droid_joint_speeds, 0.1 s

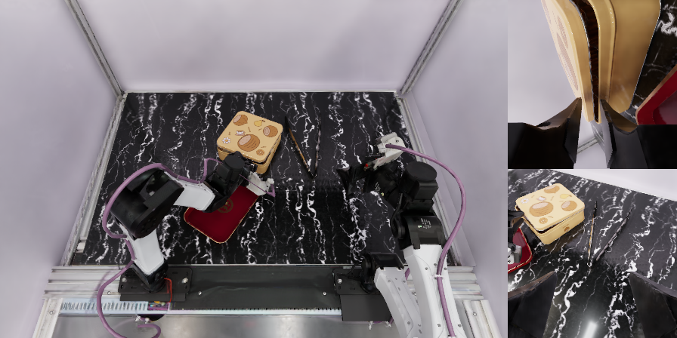R joints -1 32 36 -20 -25 -6, 247 -238 249, 88 41 -24, 42 -91 0, 86. L joints -41 102 39 35 -15 82, 382 80 75, 81 -36 -46, -42 19 -89, 21. Camera -186 22 938, 52 0 -86, 1 -100 0

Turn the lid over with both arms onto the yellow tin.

[0.00, 0.00, 0.00, 0.00, 0.00, 0.00, 0.00, 0.03, -0.47, 0.33, -0.79, 0.03, -0.15, 0.81]
